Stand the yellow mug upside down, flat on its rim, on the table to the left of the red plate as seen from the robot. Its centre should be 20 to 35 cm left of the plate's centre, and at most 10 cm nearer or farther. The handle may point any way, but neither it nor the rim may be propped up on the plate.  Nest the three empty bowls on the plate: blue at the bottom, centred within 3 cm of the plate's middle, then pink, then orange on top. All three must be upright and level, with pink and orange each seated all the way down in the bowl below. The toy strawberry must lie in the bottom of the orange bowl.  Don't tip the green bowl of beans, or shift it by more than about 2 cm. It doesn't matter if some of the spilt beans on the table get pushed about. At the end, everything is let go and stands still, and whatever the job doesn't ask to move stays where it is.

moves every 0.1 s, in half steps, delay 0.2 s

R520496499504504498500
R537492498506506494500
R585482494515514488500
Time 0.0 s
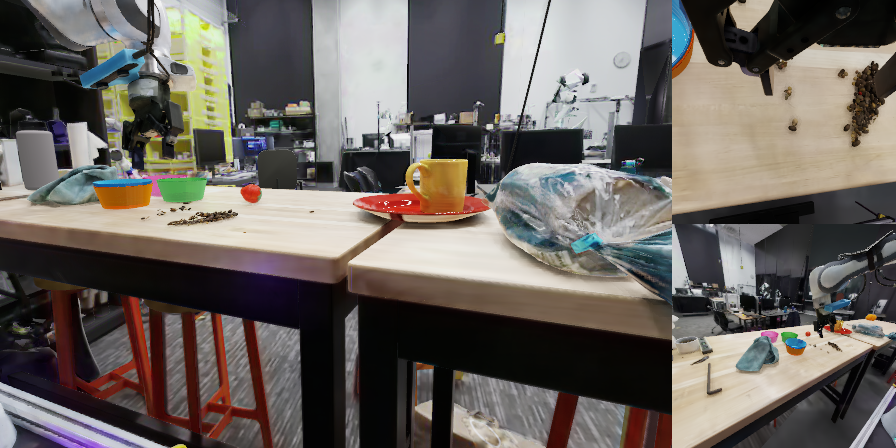C512 R413513440509593465414525544089e386420349

R625470489522522481500
R658462482530528477500
R672458475534530474500
R676460470535532473500
R674462469535532473500
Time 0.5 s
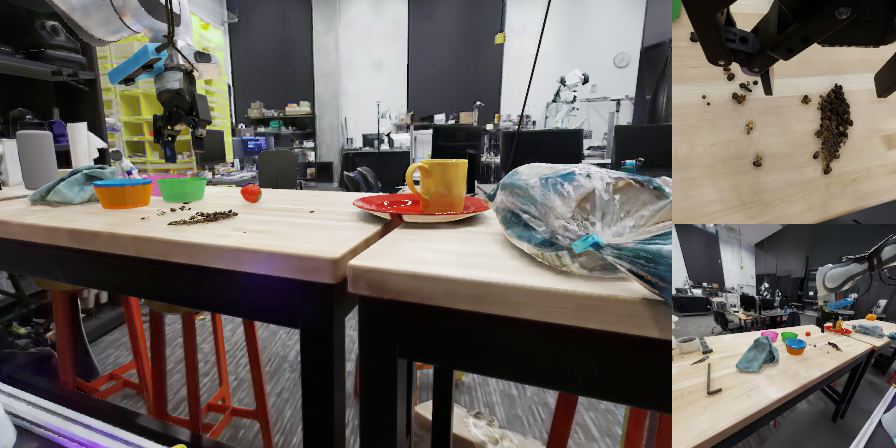C512 R432509441513596474421526555089e386420347

R673466471533532472500
R672470472533532472500
R672474472533532472500
R672478475533532472500
R674482476532534473500
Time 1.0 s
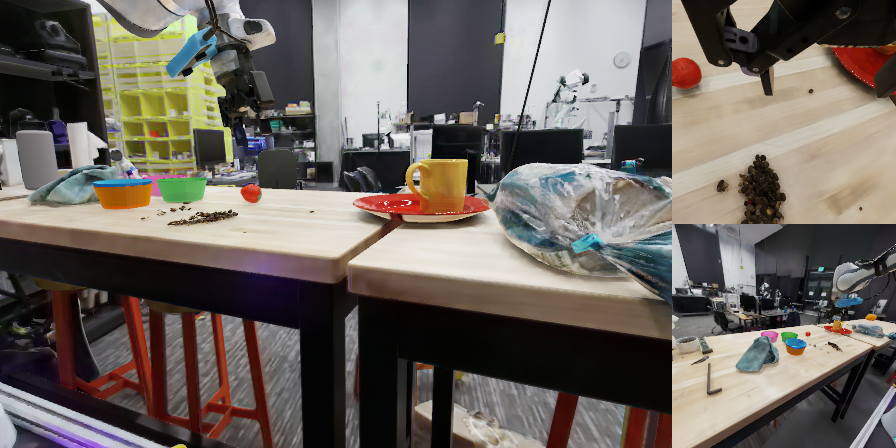C512 R466502439525596492438523575089e387420343

R676486480532534473500
R679492484532534473500
R682494486532534473500
R680494490531532475500
R676494492530530477500
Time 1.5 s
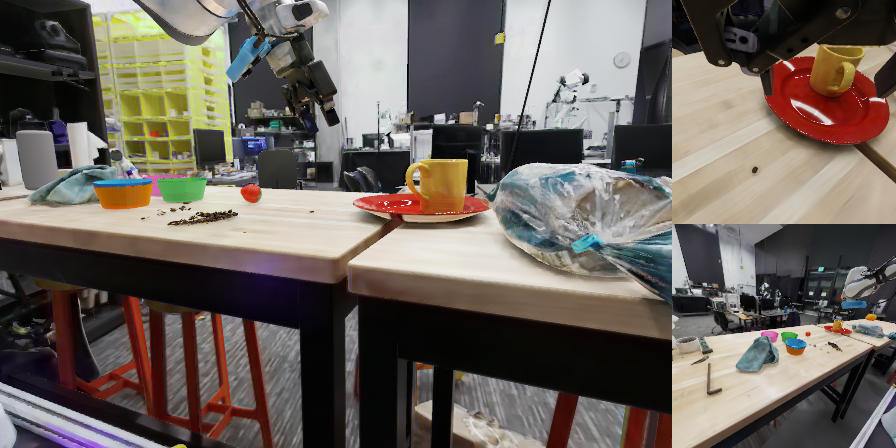C512 R499498434542591507458513590089e391420345

R642494496524524482500
R612496498517520485500
R568496502508512491500
R536494504504508493500
R518494502
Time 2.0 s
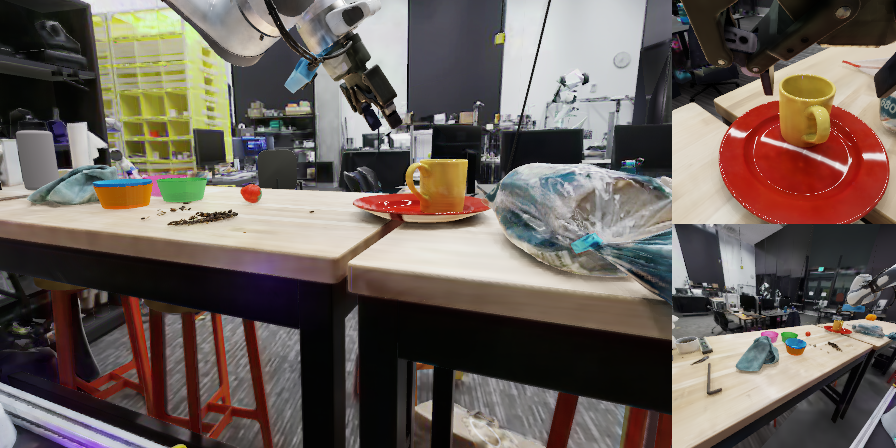C512 R526498432554583514474501596089e401421352

R510494499
R507494497
R507496497
R507498497
R505498496
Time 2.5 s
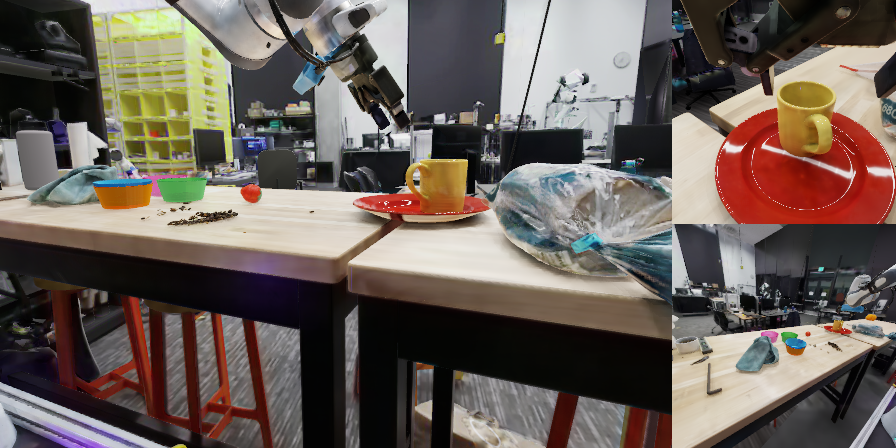C512 R529497433555582514476500597089e403421354

R504500498
hold
hold
hold
hold
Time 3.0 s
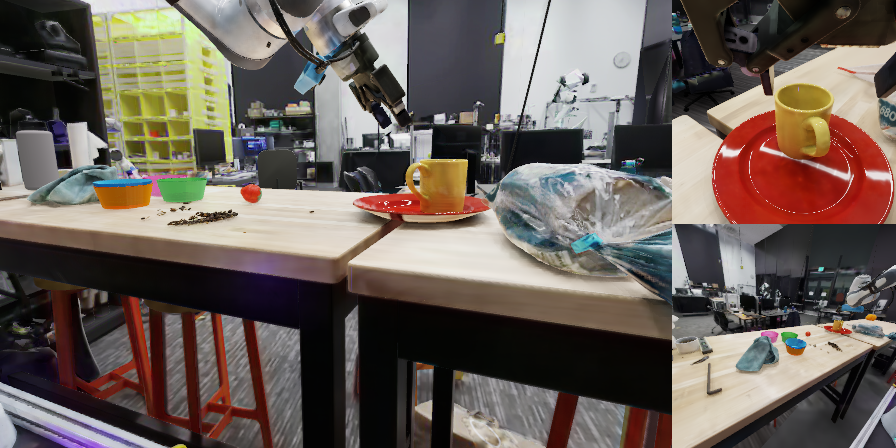C512 R529497433556582514476500597089e403421354

R502516497500490500500
R506534492500482500500
R514574483499464502500
R517606478499452504500
R515592477501460503500
R524594489500470500500
R530592505498478499500
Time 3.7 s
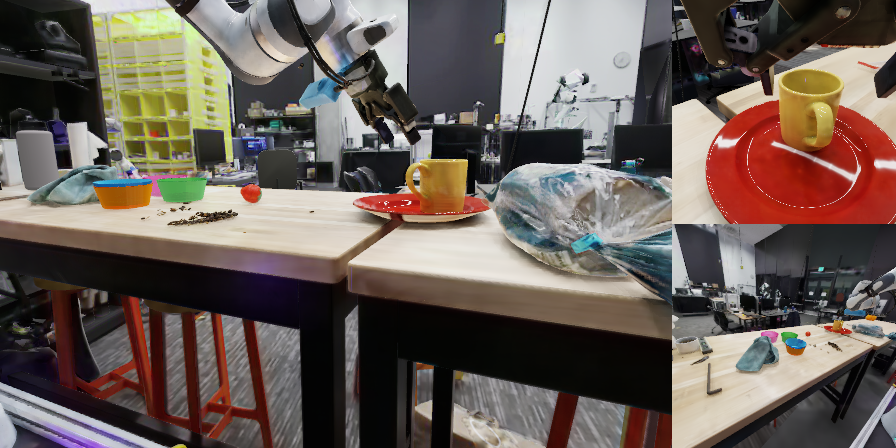C512 R532506432553582522462499592089e406422356

R529580514498484499500
R529568517498490499500
R524544518500492500500
R518526517
R512510511
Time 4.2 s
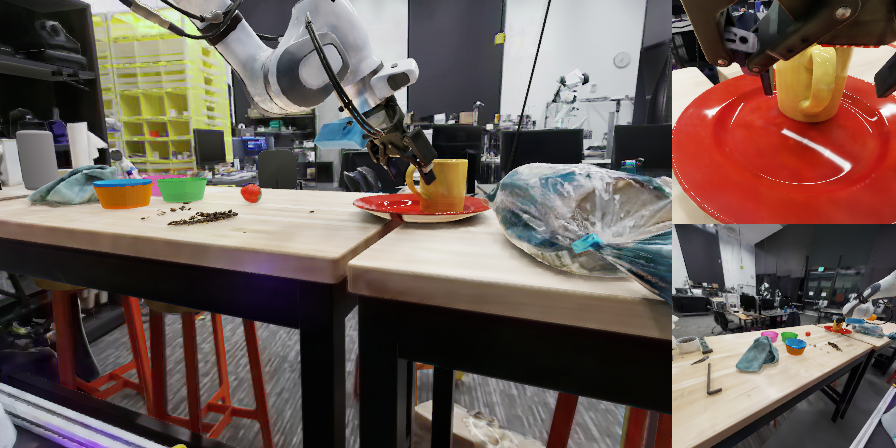C512 R538522431550582527452500588089e414426363

R506500506
R502498504500498500460
R498496503500498500460
R496498502500498500460
R496498502500498500460
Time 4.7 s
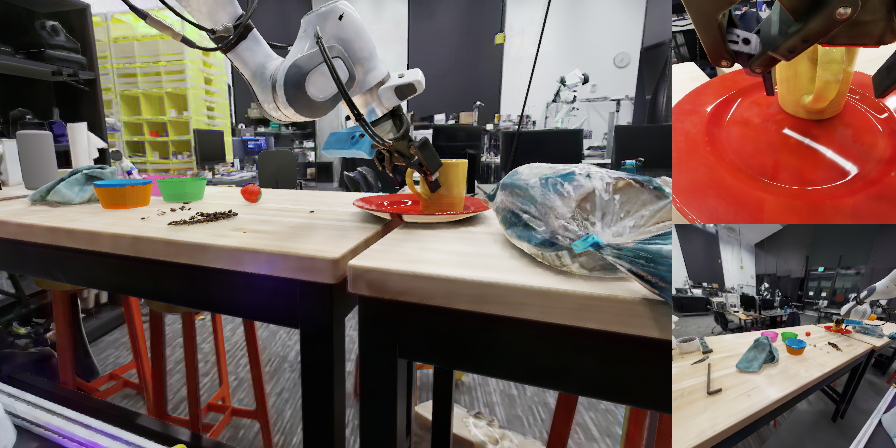C512 R540524433550582528451500587081e417427365

R496500502500498500460
R496500502500498500460
R496500502502498501460
R496500502502498501461
R496500502500500500470
